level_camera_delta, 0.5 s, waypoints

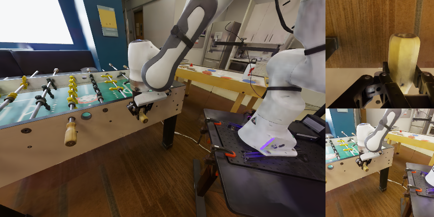R -99 347 442, -6 100 6, -82 -1 -58, 36. Camera 415, 3 55 84, 100 -5 0

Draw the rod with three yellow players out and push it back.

R478499535500500498464
